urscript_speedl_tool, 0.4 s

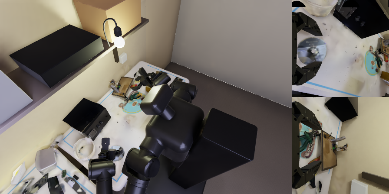R -126 976 876, -78 59 20, 26 3 96, 108. L -237 1070 337, 0 86 52, 100 2 -2, 92. Camera 1123, 0 80 60, 100 0 0

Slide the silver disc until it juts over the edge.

speedl(in_tool([0.000, 0.000, 0.000, 0.00, 0.00, 0.00]), a=5) # right
rq_move(0) # right
speedl(in_tool([-0.010, 0.014, 0.011, -0.08, -0.09, 0.07]), a=5) # left
rq_move(36) # left
